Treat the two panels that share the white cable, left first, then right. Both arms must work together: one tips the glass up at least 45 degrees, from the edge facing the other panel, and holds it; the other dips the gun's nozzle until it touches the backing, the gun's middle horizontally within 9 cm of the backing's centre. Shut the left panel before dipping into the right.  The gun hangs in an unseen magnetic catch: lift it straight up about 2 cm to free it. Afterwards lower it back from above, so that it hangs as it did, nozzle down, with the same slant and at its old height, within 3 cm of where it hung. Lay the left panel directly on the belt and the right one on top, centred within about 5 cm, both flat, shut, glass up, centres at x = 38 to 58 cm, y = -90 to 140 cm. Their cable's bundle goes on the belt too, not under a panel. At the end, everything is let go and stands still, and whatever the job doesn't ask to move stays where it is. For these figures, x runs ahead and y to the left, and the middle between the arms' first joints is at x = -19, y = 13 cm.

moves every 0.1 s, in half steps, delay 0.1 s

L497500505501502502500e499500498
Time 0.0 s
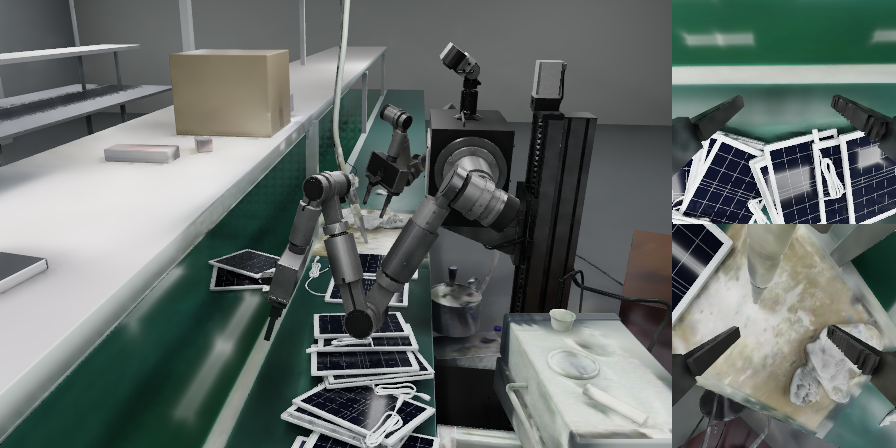C520 R532654709470595506449478583092e565633746 L467652515471596502514502599093e513641502

R504502501 L486496521504506505500e498498492
R504502501 L477498545506512506500e498496486
L474502568511520507500e498496480
L479506591515526506500e498496475
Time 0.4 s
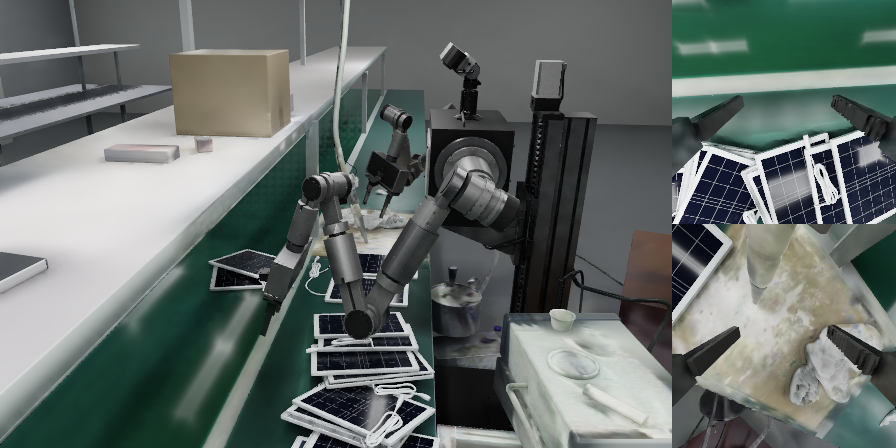C520 R532654709470595506449478583092e565633746 L464653525468594510524498597093e513640499

L495510613520528502500e499494471
L518516631526530496500e500494468
L547524638530530488500e501494464
L578528641531528479500e503494463
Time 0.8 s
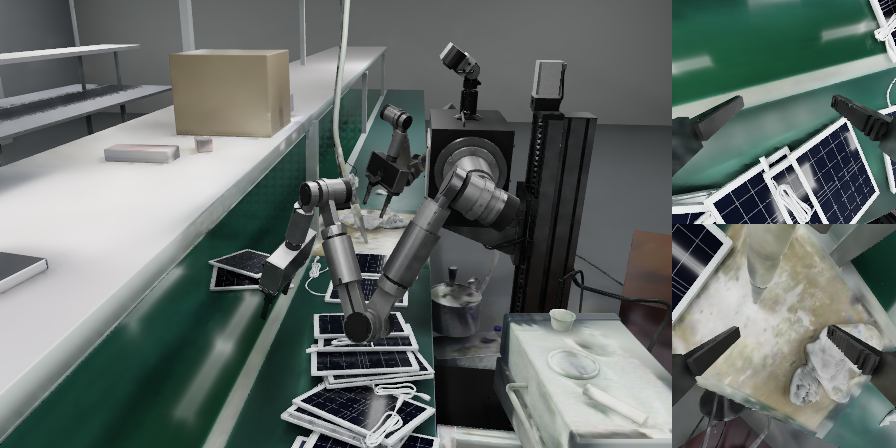C520 R532654709470595506449478583092e565633746 L468657553477591534545479587093e513640493

L605528634530526471500e501490464
L625522619532520462500e501490464
L639516604529516453500e501490466
L643508583526510450500e500490468
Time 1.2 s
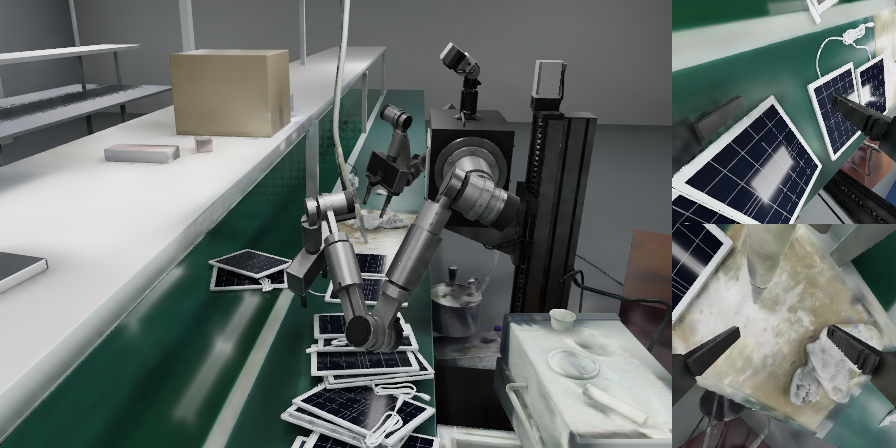C520 R532654709470595506449478583092e565633746 L491662577505584554548451572093e514638487

L635496565521504449500e503490470
L621490549515500449500e500490475
L600486536510498455500e501490479
L578484525506496462500e500492481
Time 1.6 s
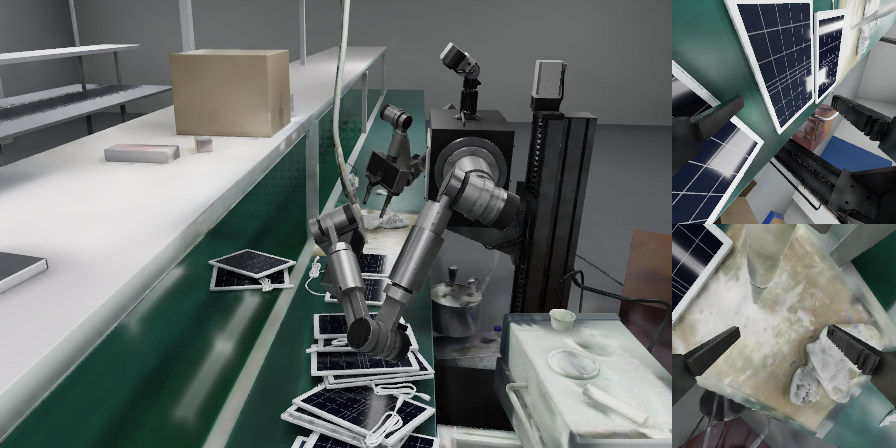C520 R532654709470595506449478583092e565633746 L523661591539565565523425562092e515637481

L552486517503496472500e501494485
L526492508503496482500e501496491
L507496502502498493500e502498493
hold
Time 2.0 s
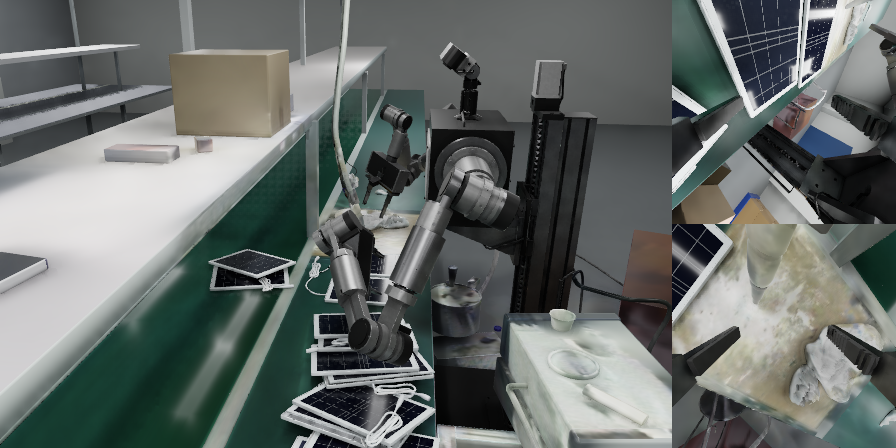C520 R532654709470595506449478583092e565633746 L531660594548557567510421560092e515636478

L496498499
L496498499
L496498499
L496498501
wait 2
L498518507500498500500e507508502
L497558518500494500500e523524507
L500566519e528528508
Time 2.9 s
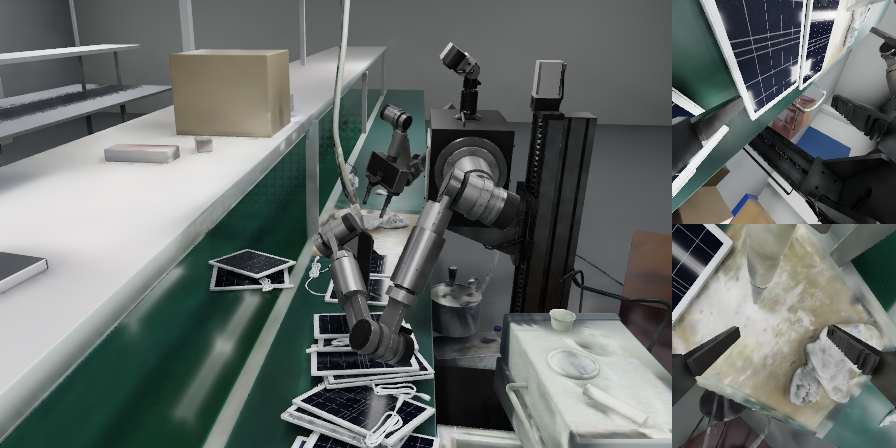C520 R532654709470595506449478583092e565633746 L530665595546557568509421561092e516637478

L503532509e513514506
L501506502
hold
hold
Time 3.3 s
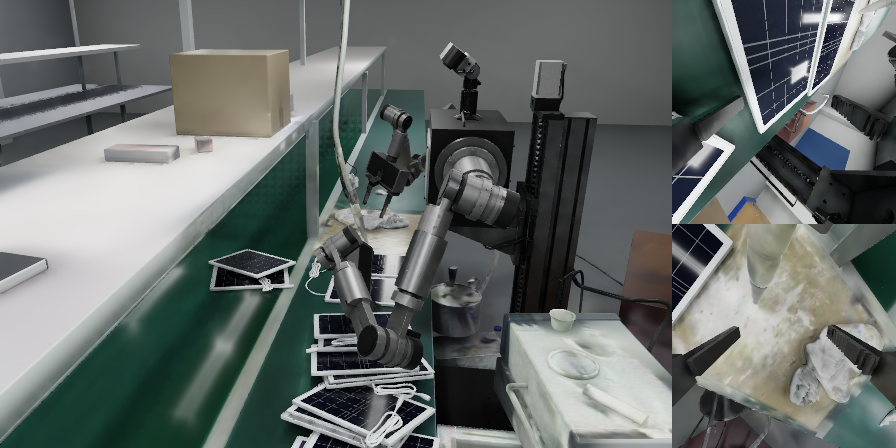C520 R532654709470595506449478583092e566633746 L530670596546557568508421561092e519640479

hold
R515486501501484504474
R530472501504468507474
R534468501505464509484
R537470503505464509495e542452556
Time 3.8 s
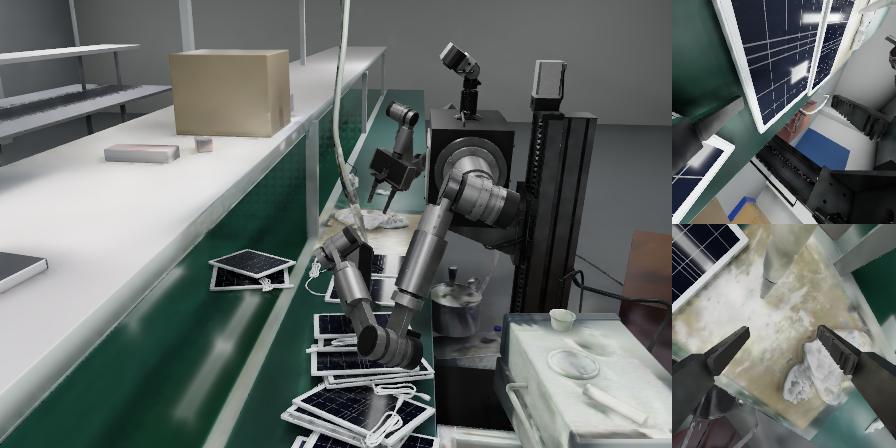C520 R536650709466594502437475574070e567631748 L530670596546557568508421561092e519640479

R535468503505466509500e560444569
R535468505505466509500
R518482505502482506500
R504496501e514490510
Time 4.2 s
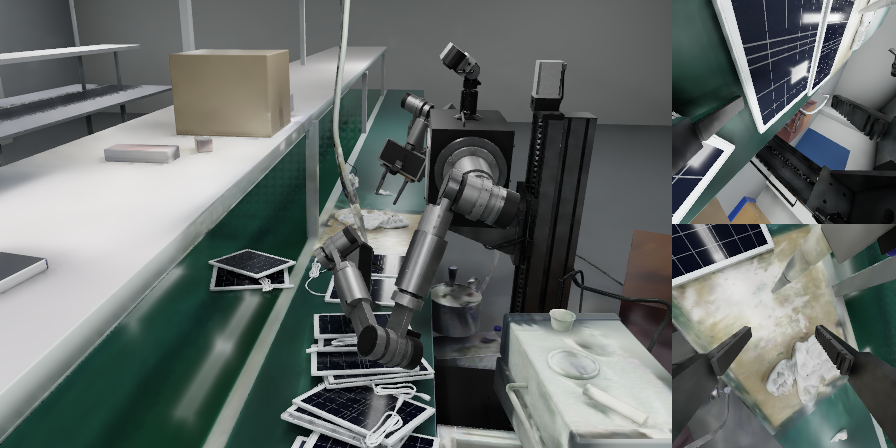C520 R544643710459591497423468555067e576623758 L530670596546557568508421561092e519640479

Re507492508
hold
hold
hold
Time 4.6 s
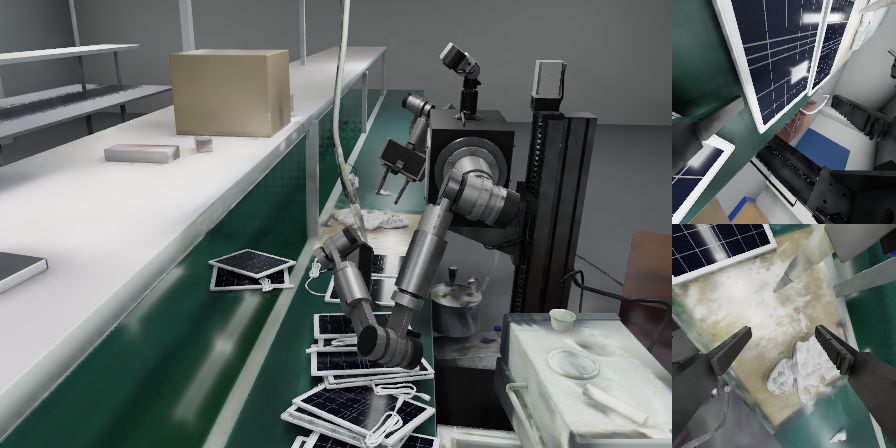C520 R544644710460591496423468555067e577622758 L530670596546557568508421561092e519640479

R499502498500498500500e500500500
R494504487500492500500e495502497
R489506474500484500500e490504495
R483508461498476501500e486512490
R479512450498468501500e484518484
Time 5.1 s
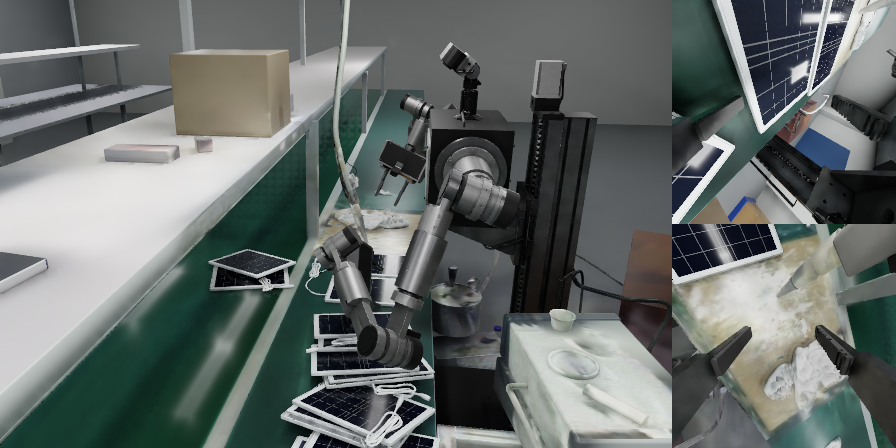C520 R542645705460591492417468546067e576624757 L530670596546557568508421561092e519640479

R476516440498462501500e482520483
R476518432499458503500e479520480
R474518422497456505500e475522476
R473520416497452505500e475522475
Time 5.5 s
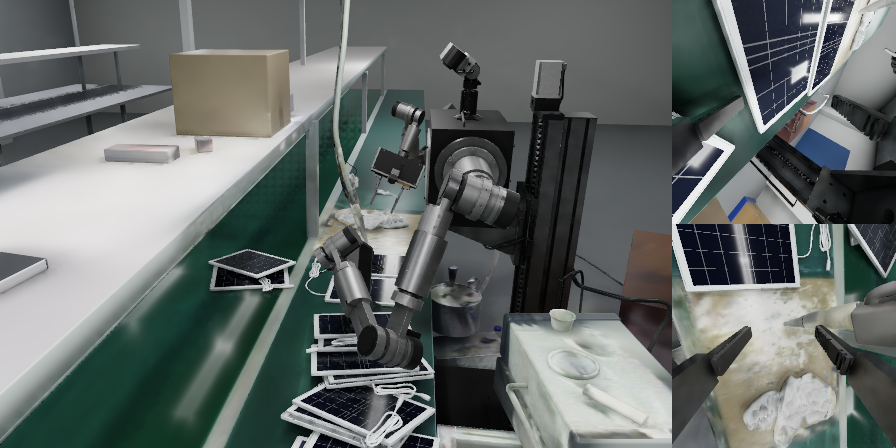C520 R537649690463591479407467518067e571628753 L530670596546557568508421561092e519640479

R474522414498448507500e474522473
R478524408499446511500e474522471
R480524408501446515500e470522468
R484526406501444516500e470520468
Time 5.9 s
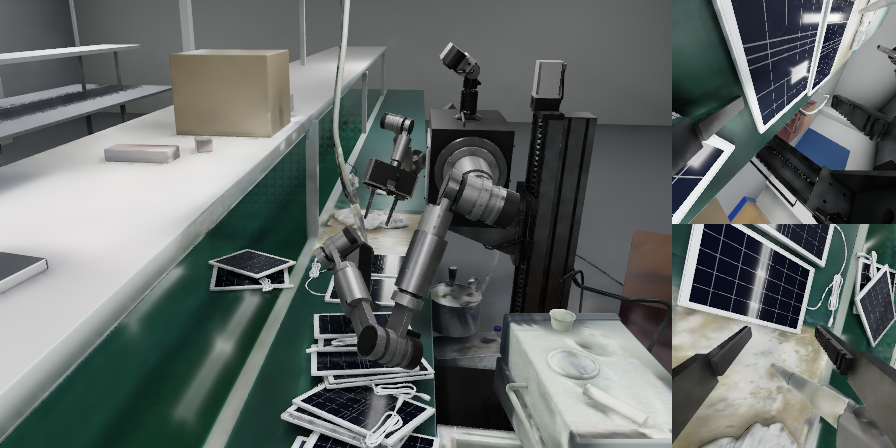C520 R531654671468588465411459480067e566632747 L530670596546557568508421561092e519640479

R488526407501444516500e470518468
R491528408504446518500e470518466
R496530411504448520500e472516465
R500528416503448522500e479514469
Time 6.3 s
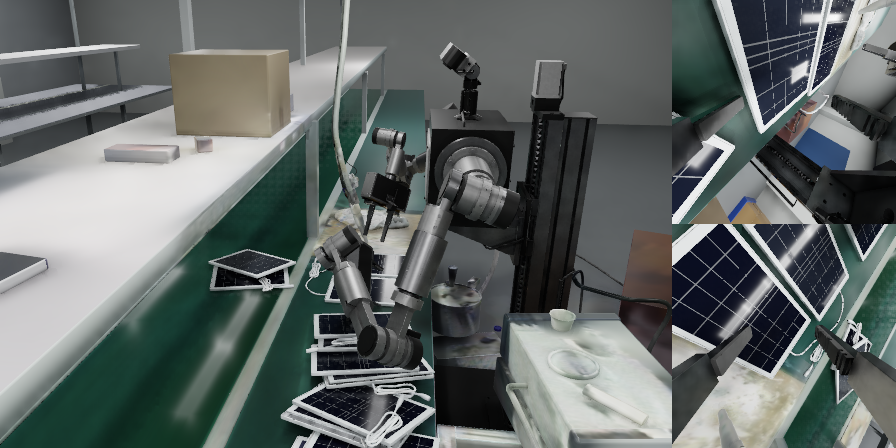C520 R530659653473585456430451449067e561636741 L530670596546557568508421561092e519640479

R505528420503450522500e482514470
R508528428503454522500e482512472
R508526434502458520500e483510474
R509522444504464518500e484508476
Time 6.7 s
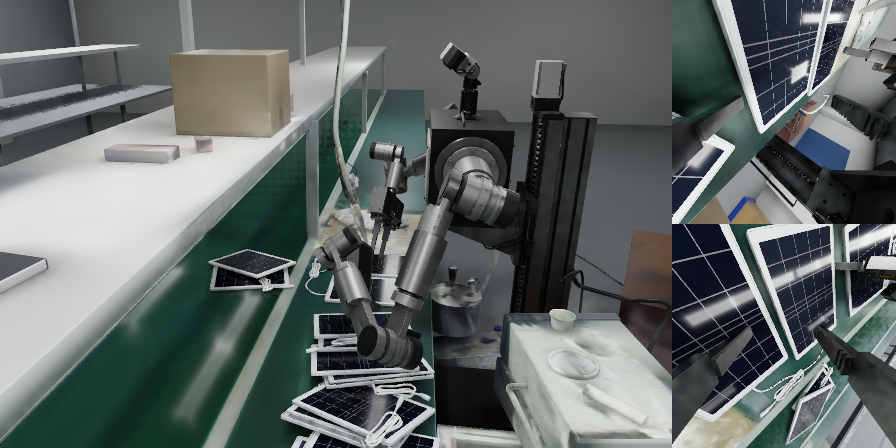C520 R531665637476583449462444427067e556638735 L530670596546557568508421561092e519640479

R510520455504468518500e484506478
R509516463502474514500e491504484
R506510473501482510500e492504488
R503506484500490506500e496502493
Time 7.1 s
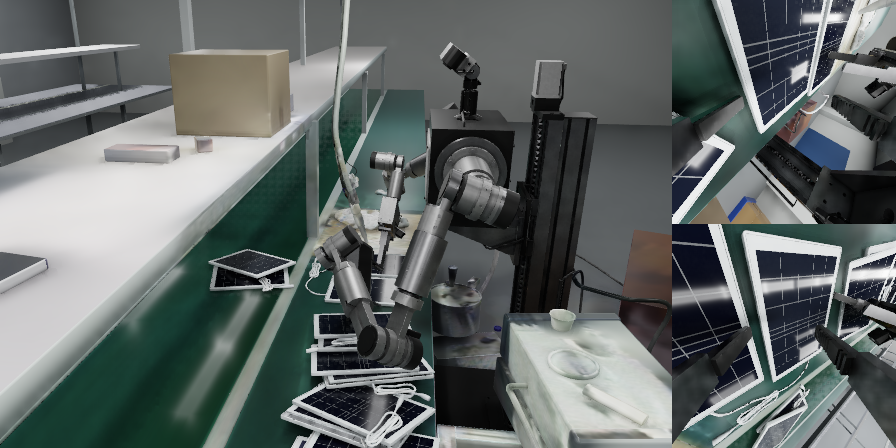C520 R533669628479581446485443419067e554639731 L530670596546557568508421561092e519640479

R503502495e499502496
hold
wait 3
R503510495e505506496
R506528487e515514493
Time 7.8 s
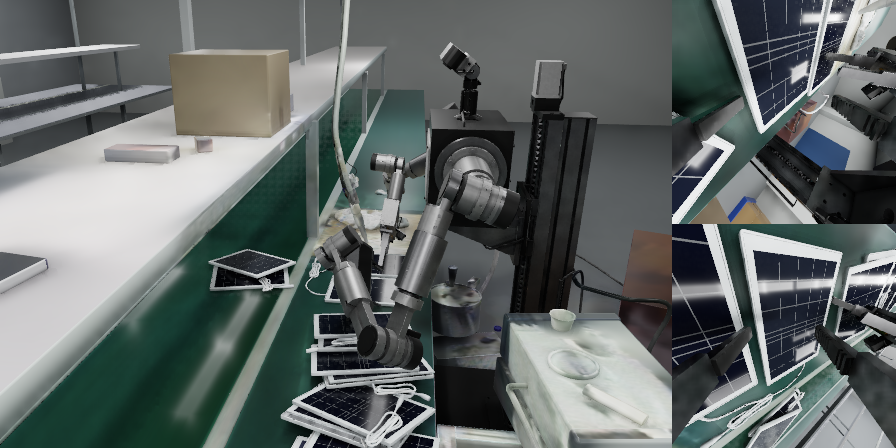C520 R533670627478581445489442419067e554640731 L530670596546557568508421561092e519640479

R508532487e517514494
R506516494e507508496
hold
hold
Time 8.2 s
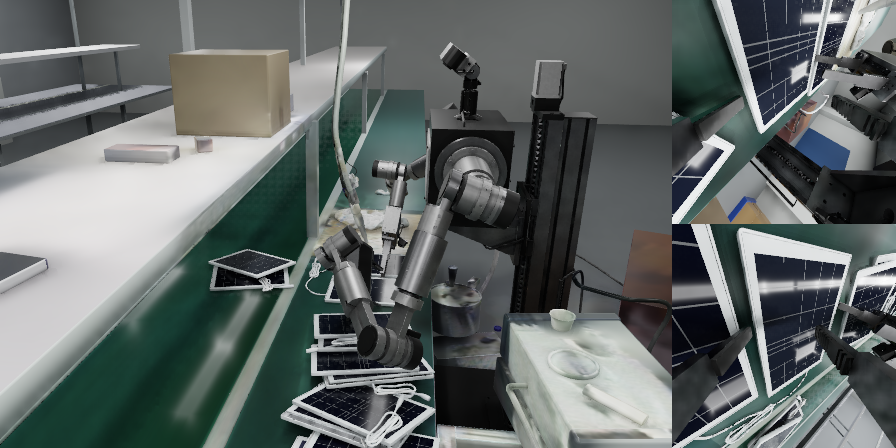C520 R534674625479581445489442419067e556642730 L530670596546557568508421561092e519640479

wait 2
R500502500 L501500502
R500504500 L499500503
R500504500 L499500504
R500504500501502502500 L501500504e519522519
R500506500e512512492 L501500504e524526522
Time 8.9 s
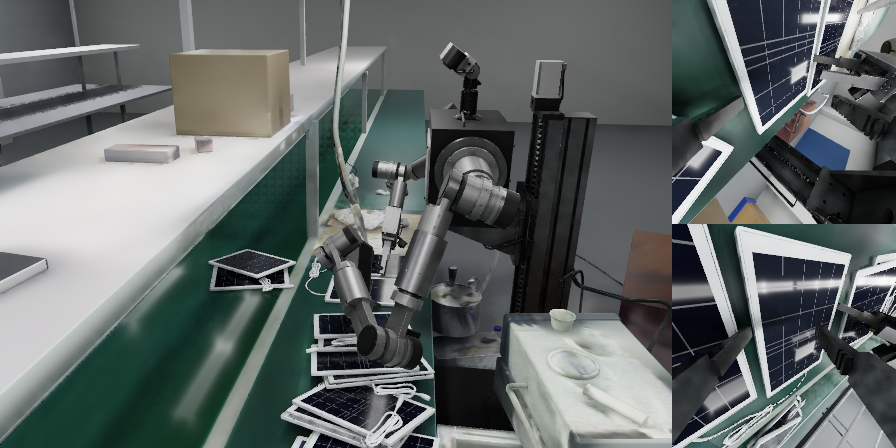C520 R533675625477581445489442419067e557642730 L530670597545558568508421561092e520641480

R500504500e514512491 L499500504
L501500504
L502500506
L502500506e511512515
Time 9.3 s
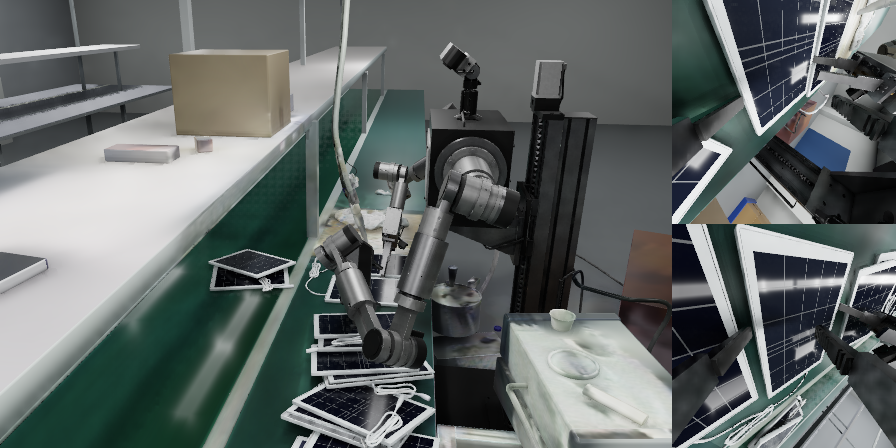C520 R534675624477580445489442419067e558643729 L530669598546557568508421561092e522644483

L500500506e514514517
L500500506
L502500506
L502500506
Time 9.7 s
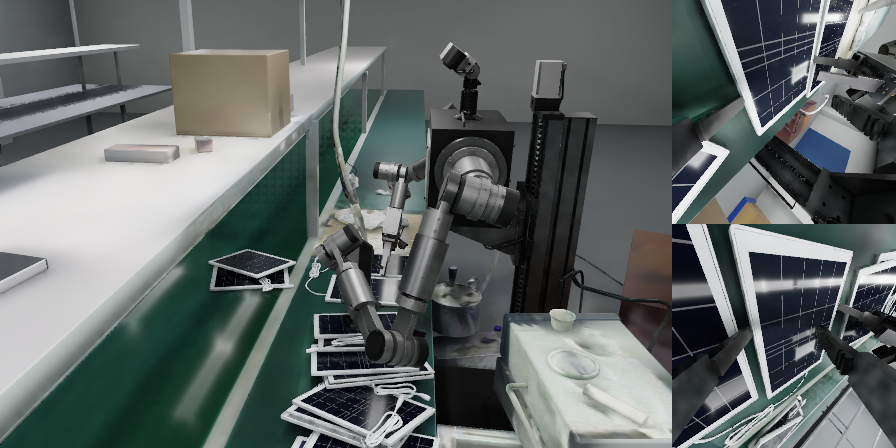C520 R534675624477581445489442419067e558643729 L531670598546558568508421561092e523645485

L500500500
L500500500
hold
hold
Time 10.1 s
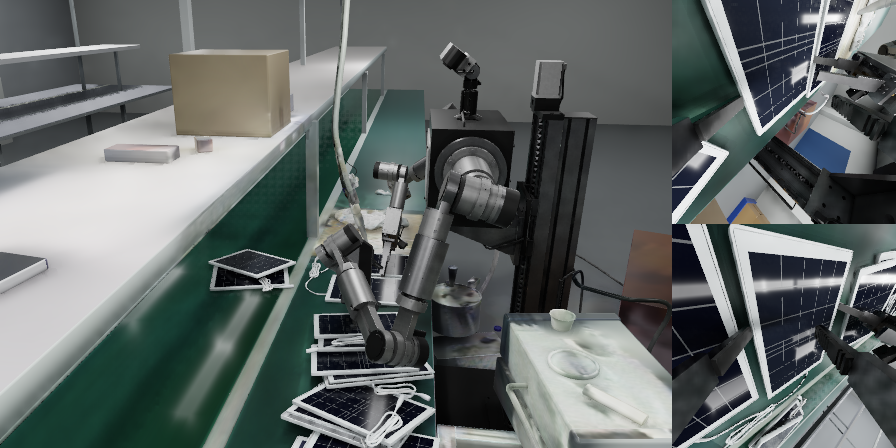C520 R534675625477581445489442419067e558644729 L531670598546558568508421561093e523645485

hold
R500498500
R501494497
R500494494
R499494492
R500486494493500498500
R501478496487500500500
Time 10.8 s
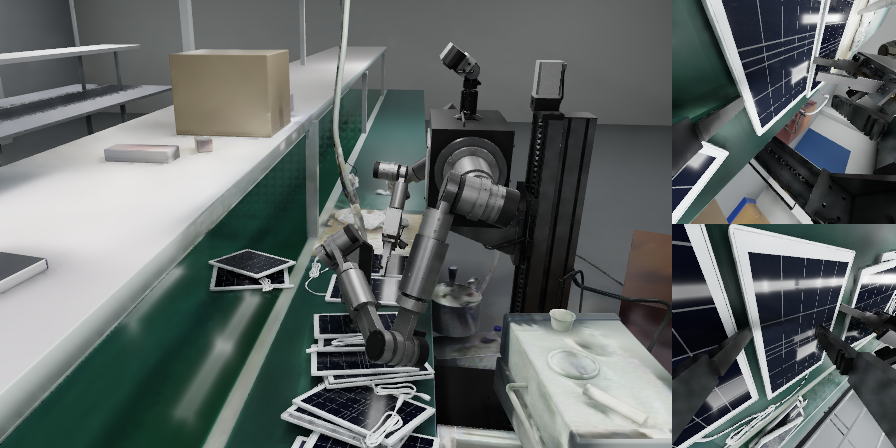C520 R534675624478581446489443419067e558644729 L531670598546558568508421561093e523645485

R499472498482500502500
R499468498478500503500
R498462488488500502500
R497456478
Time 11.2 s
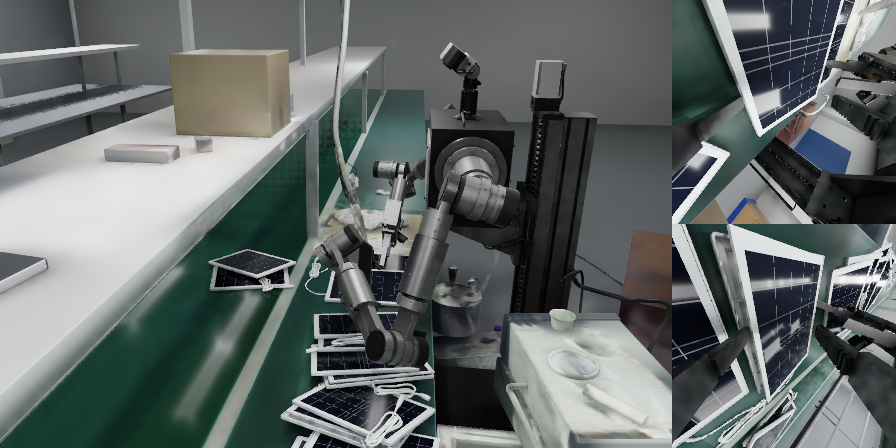C520 R534668623477573436490433427067e561643732 L530670599545558568508421561093e523645485

R496450470e440502440
R494448468502500499500e433498430
R494446464498500501500
R497444459492500502500
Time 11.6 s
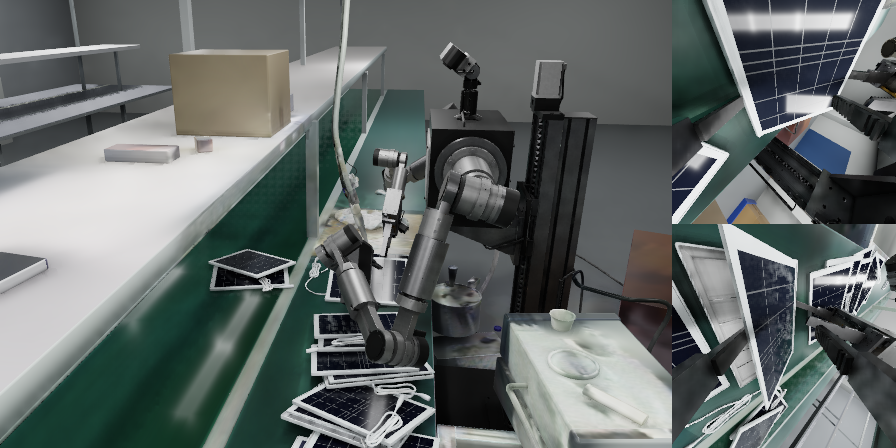C520 R533658617477573436490433427067e552642724 L530670599545558568508421561093e523645485

R496468476
R500492494
hold
hold
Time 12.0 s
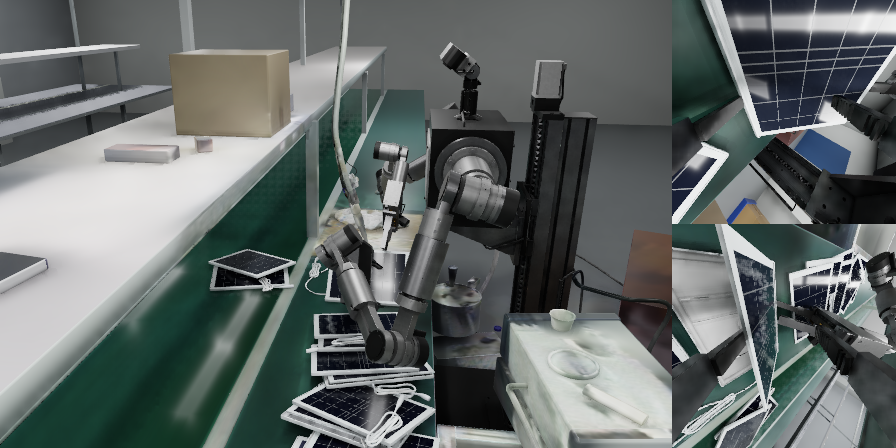C520 R533652612476571433491430429067e547641718 L530670599545558568508421561093e523645486

hold
hold
L490486508484500503500
L479472513471498507500
L474466517468500511500
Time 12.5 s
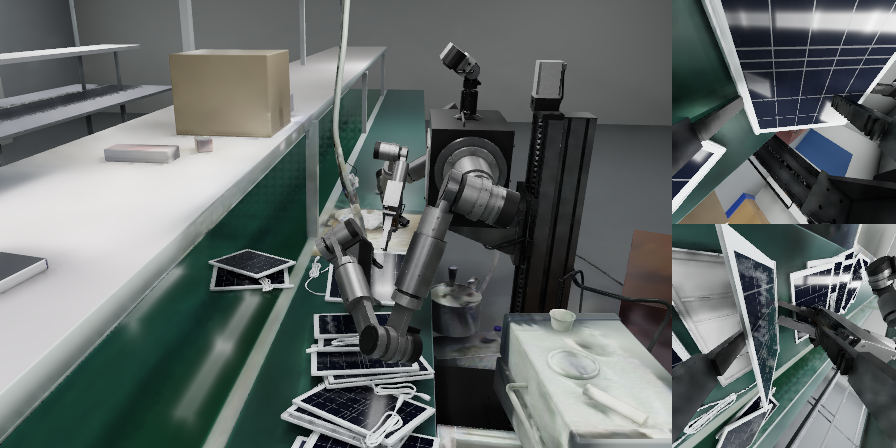C520 R533652612476571433490430429067e547641718 L530668600545563563508427568093e519643490

L473466519468500511500e440464600
L475466519468500511500e453464608
L480466521469500508500
L480468521468500511500
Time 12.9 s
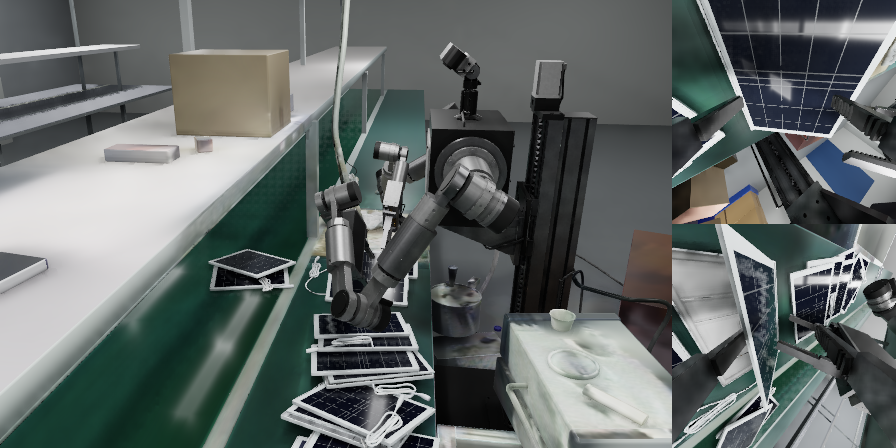C520 R533652612476571433490430429067e547641718 L523661604539582543512449585093e505633513

L481468519468502511500
L484468522467502509500e490448611
L489470525467500509500e508454615
L491472524469500508500
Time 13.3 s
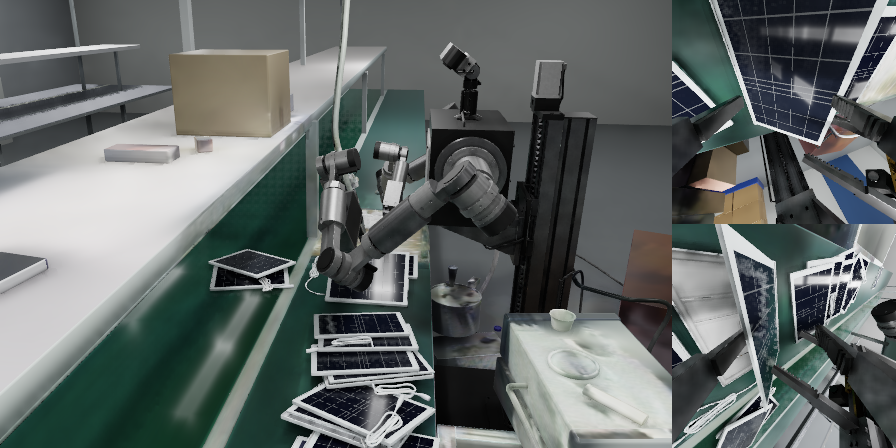C520 R533652612476571433490430429067e547641718 L520654608534592520515474595093e500619534

L491472524469500508500
L494474525467500509500e526438597
L494474525468500511500e536438598
L495476525468500511500
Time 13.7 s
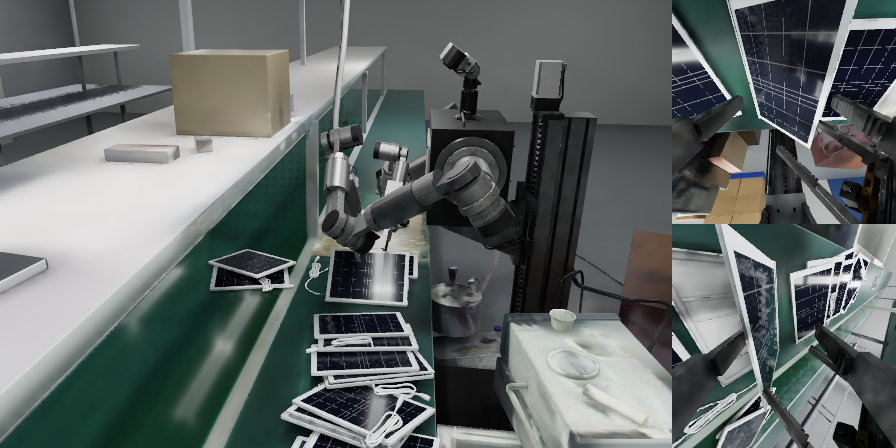C520 R533652612476571433490430429067e547641718 L518649613527596496515500599093e503606553

Re497498499 L499486515483500506500e519450546
Re497498499 L501494504e498478507
Re497500499 Le489484493
L497490511484500503500
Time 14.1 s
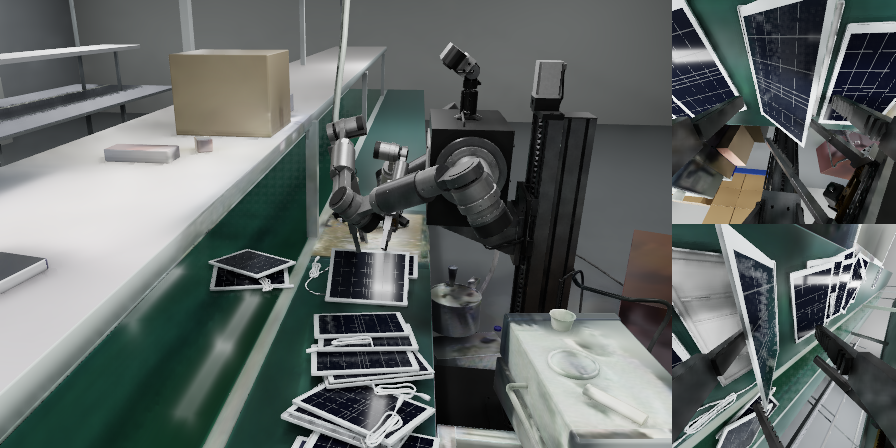C520 R533652612476571433490430429067e547641718 L518648615525596489516508598093e506598561

L497492511484500503500
L501496504
hold
hold
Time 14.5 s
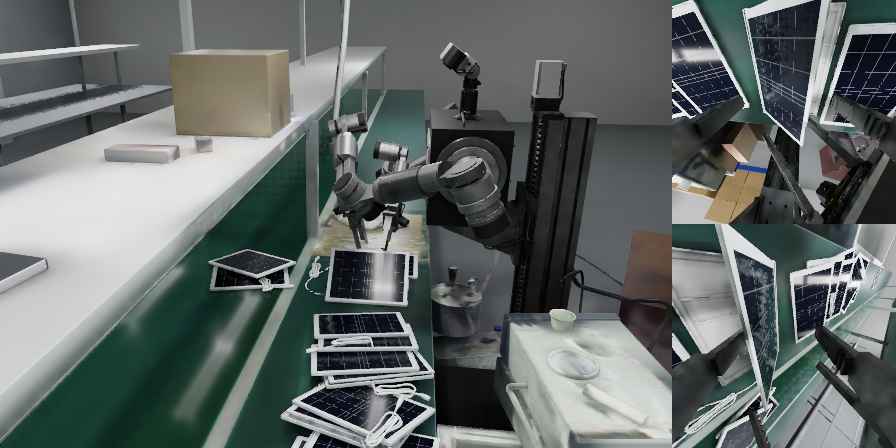C520 R533652612476571433490430429067e546641718 L518646616523596482516514598093e509595564

hold
L499530492e497530491
L506588475e499586471
L515600470e503598465
L510550484e503550482
L503510497
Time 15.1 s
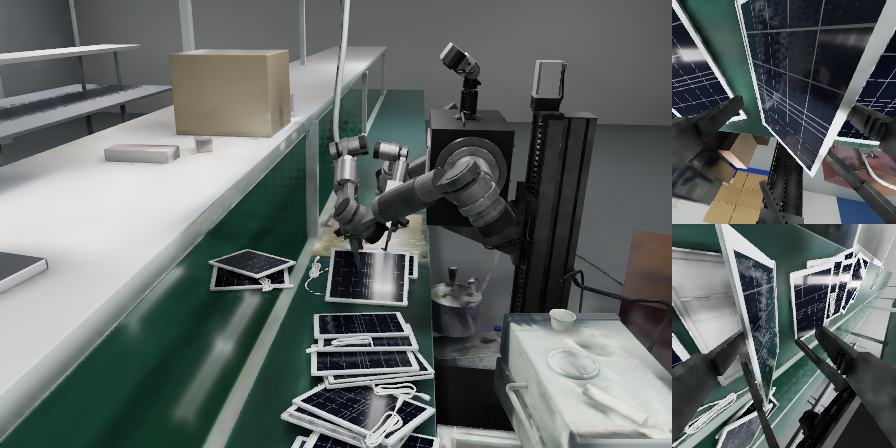C520 R533652612476571433490430429067e546641718 L519661611524595481515515598093e509605560

hold
hold
hold
R501498502 L499492492501500502487
R501496504 L498482486499500503487
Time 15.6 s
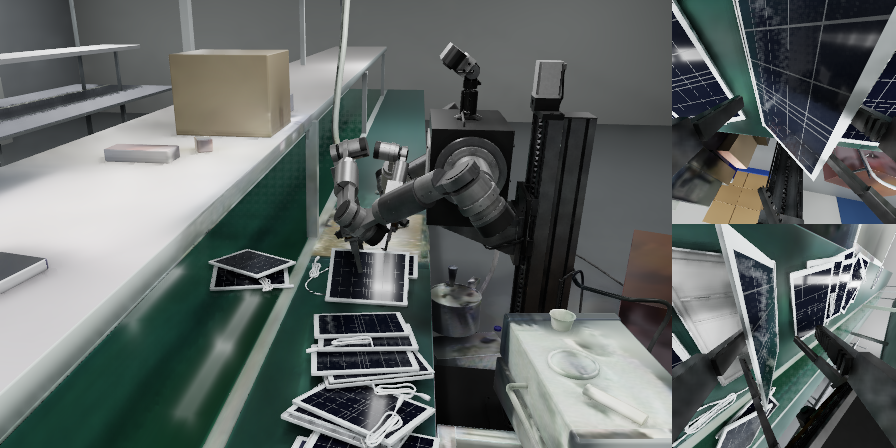C520 R533652612477571433490430429067e546641718 L520661611523596482515515598086e509607560

R499496503 L497486491498500501494
R503488509 L498482486496500499480e514512510
R506480517 L499472477491500499481e518508515
R506478517e496500495 L499472477491498499472
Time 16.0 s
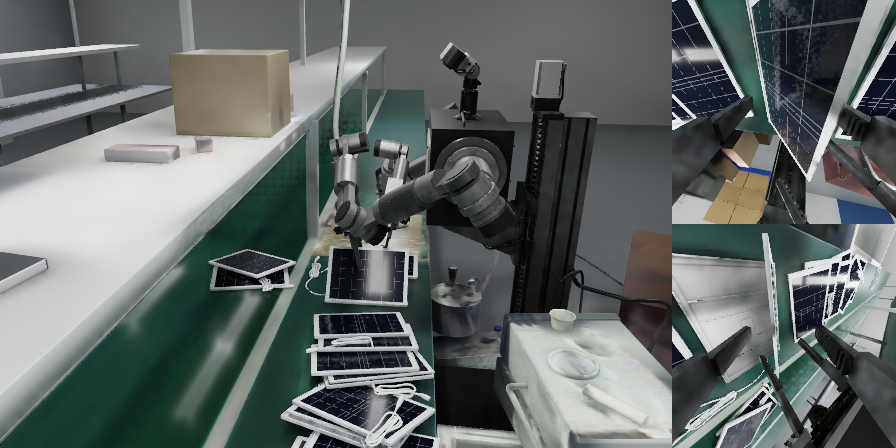C520 R533650614477570433490430430067e546640718 L519657608523595479515518597069e509607560

R506480517e499502490 L497472478491498499479
R505482515 L496474482491500499471
R504482513 L496478487491500499479
R504484513 L495480491493500498476
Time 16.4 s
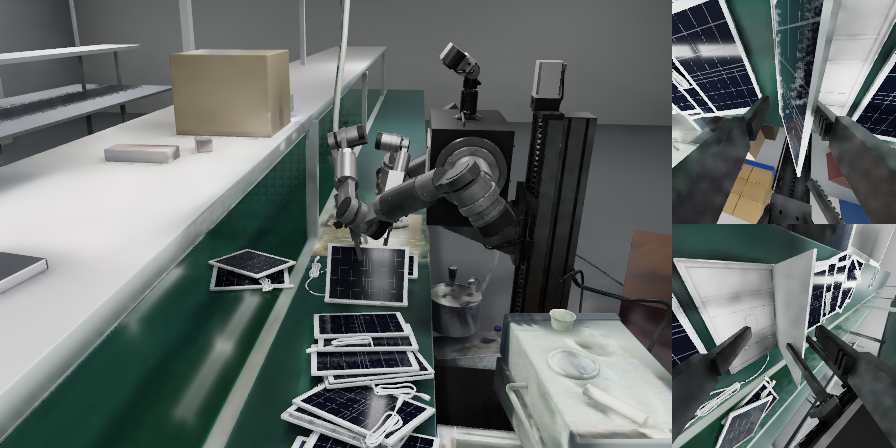C520 R534645618477570433490430430067e545640718 L518651603524593472514525596030e510604563

R504486511 L495478497494500500483
R502494506e501506489 L497486499496500501478e500484506
R502494506e504508486 L497492503499500498483
R504490507 L494492508501500496494
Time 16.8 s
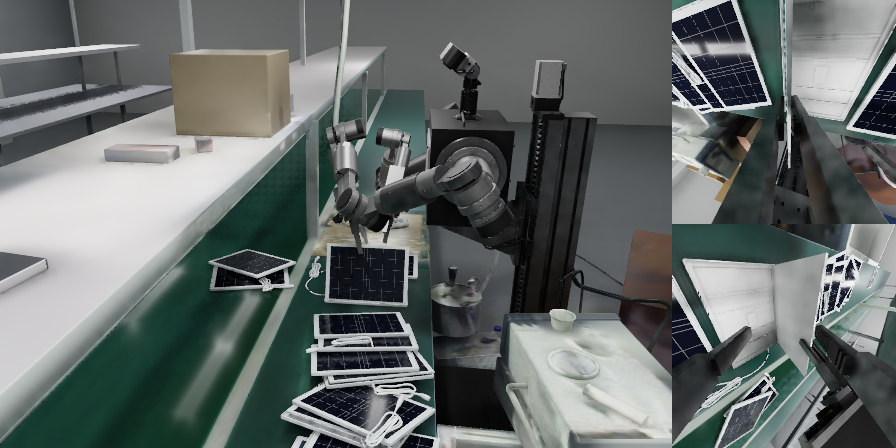C520 R534643620476570433490430429067e544639717 L517647603525592469515528595004e510600564

R502494506 L496496506
hold
hold
hold
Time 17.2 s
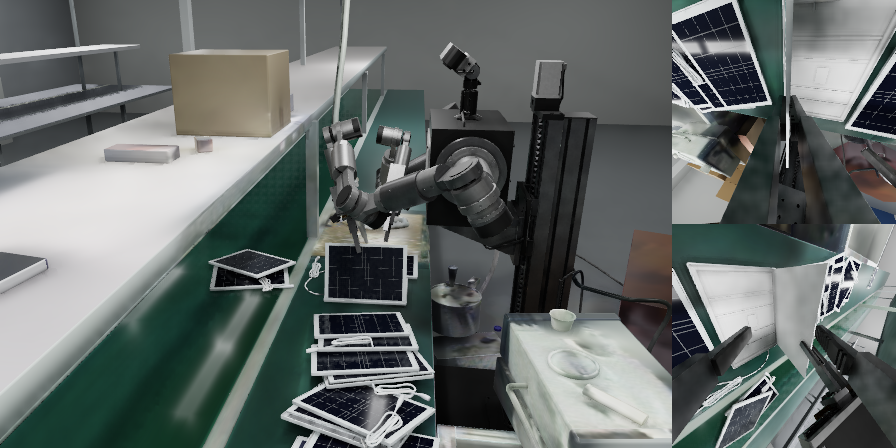C520 R535642620476570433490430430067e544640716 L517647604526592469515527595004e510599564

R503496497499500498500e501502496
R511488488492500494500e509510489
R520474477481500487500e525526486
R525460468475502481500e537536477
R529448465467504477500e548542467
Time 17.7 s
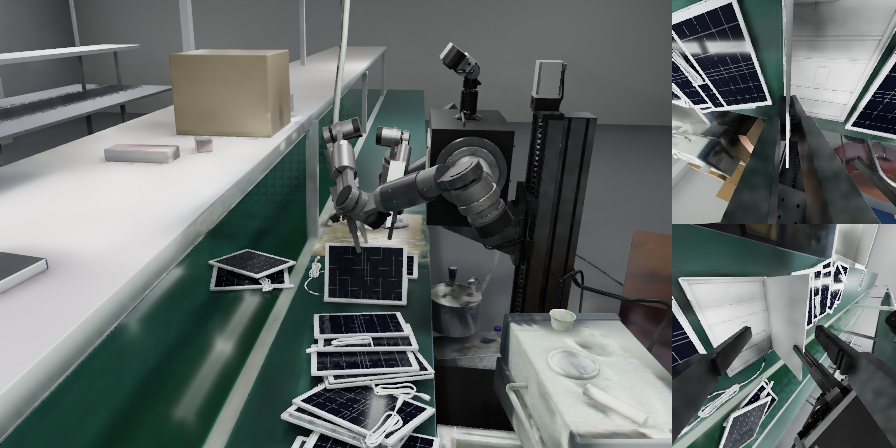C520 R539637616481564426484423438067e549644713 L517647604526592469515527595004e510599564

R525434467459506471500e568550465
R517422475453510467500e581552459
R506412487448514462500e594550452
R491412503445518459500e605546449
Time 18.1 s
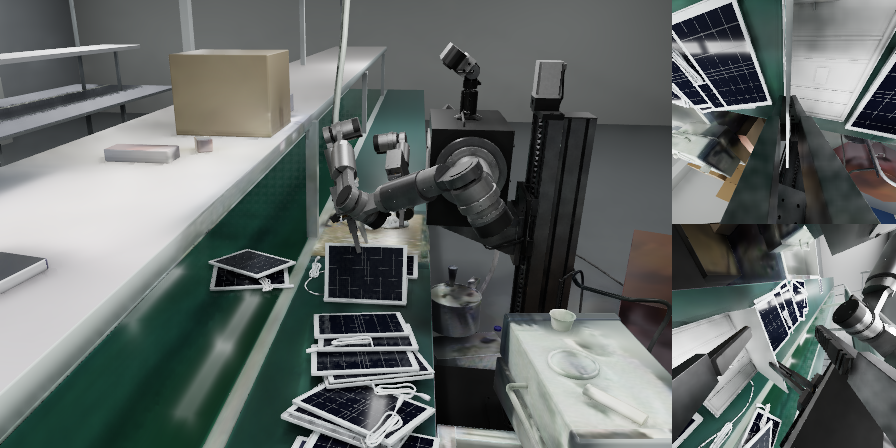C520 R542620611488538408460413469067e565654704 L517647604526592469515527595004e510599564

R471414526444524457500e615536445
R454426551443530455500e622526443
R439444577443536454500e632514442
R434470600446542452500e636502440
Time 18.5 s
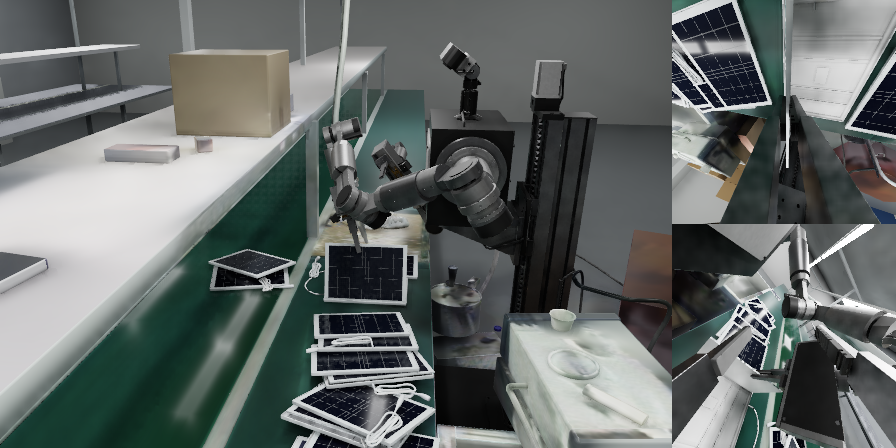C520 R535605619477506403435425511067e587660694 L517647604526592469515527595004e510599564

R434498621451546453500e634486441
R439526642453550454500e631474444
R456554655459552452500e628460447
R477574659466552454500e617450451
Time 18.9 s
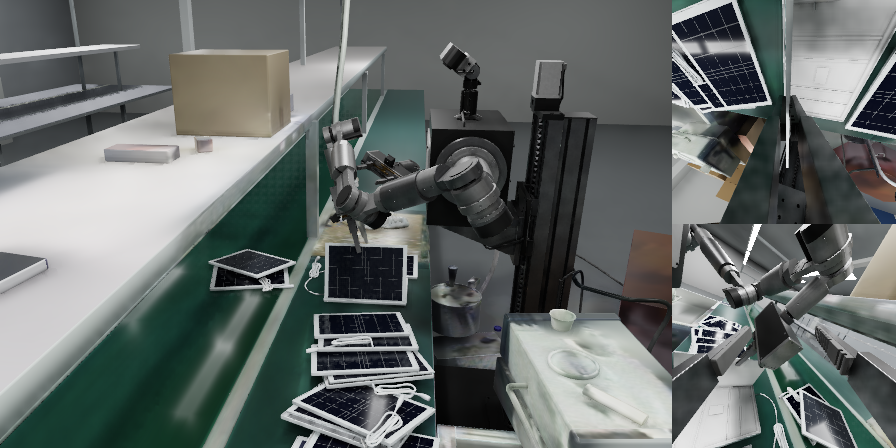C520 R520608651438486423429468563067e618655681 L517647604526592469515527595004e510599564

R500586660474552458500e605444455
R523590654480550458500e594438459
R540586641486546463500e581438465
R553578628489542468500e570438469
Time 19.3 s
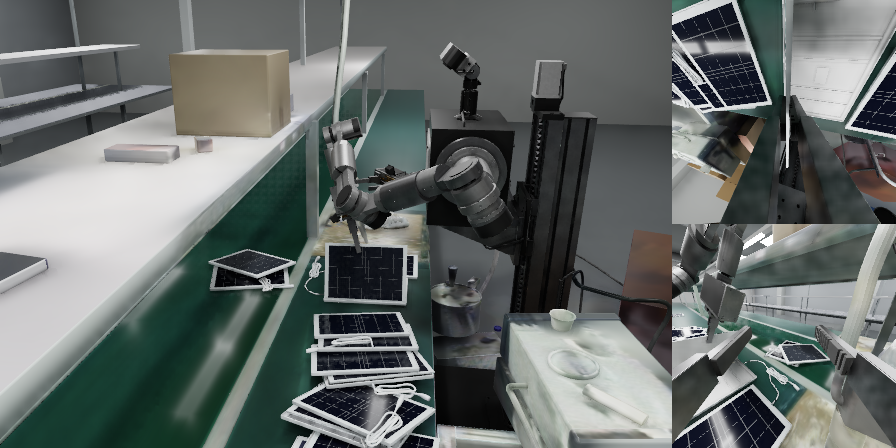C520 R522624680414496449450497586067e636645673 L517647604526592470515527595004e510599564

R555562604493534473500e555446474
R553550586497528478500e542454480
R543534560499520484500e529466484
R526518534499512490500e516480491
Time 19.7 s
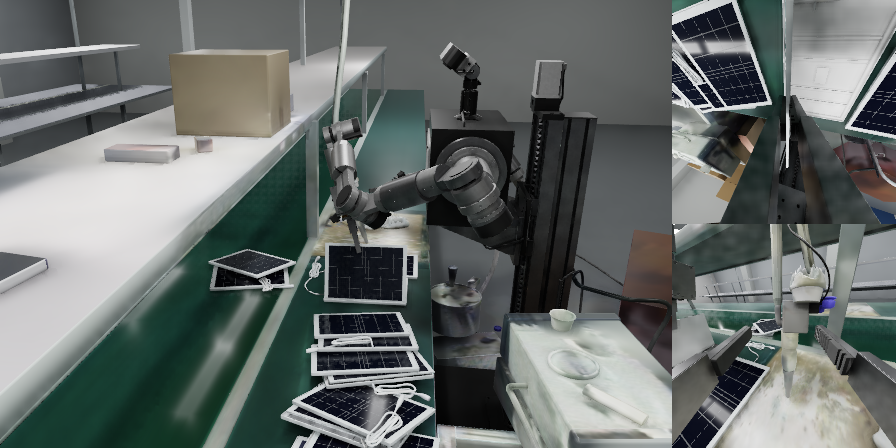C520 R533637702405512472472508596067e647635668 L517647604526592469515527595004e510599564

R510506511e505492496
hold
hold
hold
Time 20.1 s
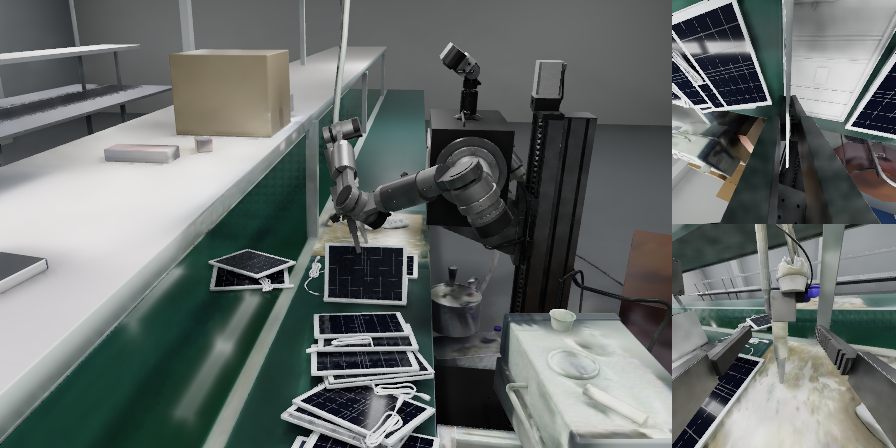C520 R535638705404515475477510597067e649633666 L517647604526592470515527595004e510599564

hold
R486504496e494508502
R452514488499502498500e477524499
R418520481499504498500e457540497
R402512477503506501500e448544496
R409500479503506503500e450538495
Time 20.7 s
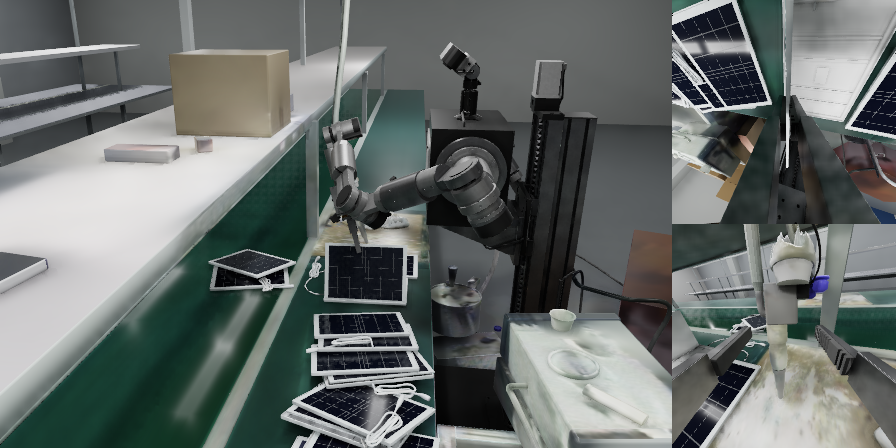C520 R521642701404516479480510597067e643639666 L517647604526592470515527595004e510599564

R440494484e466526499
R477496495e487508498
R496498499
hold
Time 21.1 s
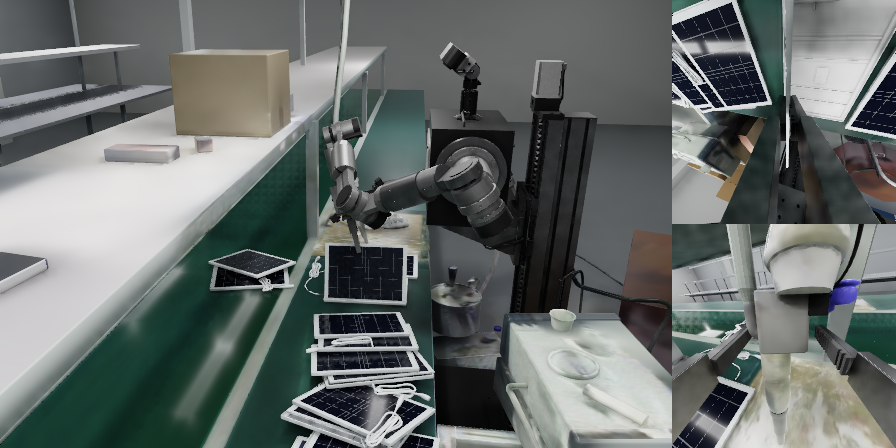C520 R513641699403515480481509598067e637643666 L517647604526592470515527595004e510599564

hold
hold
R500502500502502499460
R498502501503504501460
R498486501501502502460
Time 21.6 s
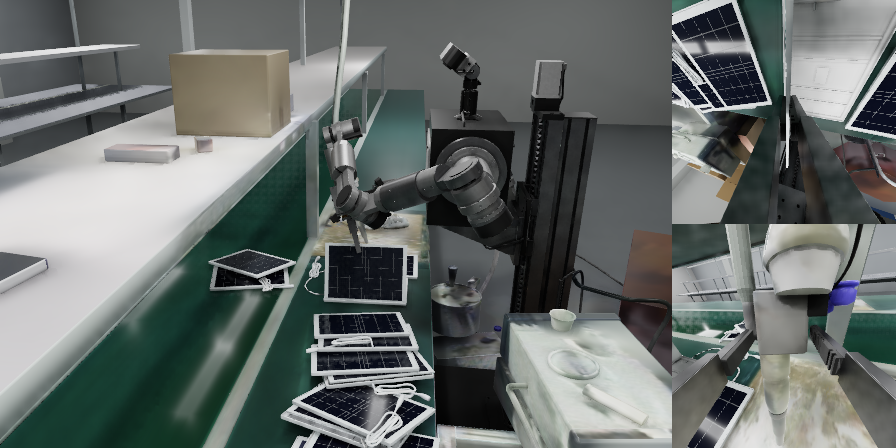C520 R513641699403514481482508598044e637643666 L517647604526592470515527595004e510599564

R500472500500500500460
R500462500500500500460
R500454500500502500460
R513448481499486504490
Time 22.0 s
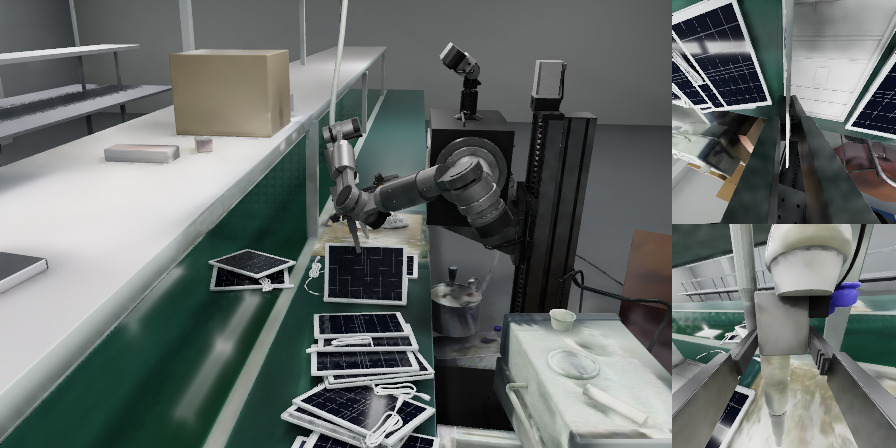C520 R513635700403516481482509598044e638644671 L517647604526592470515527595004e510599564

R526446464499468509490
R529444459497464509490
R528444457496464508490
R515468476499480504490
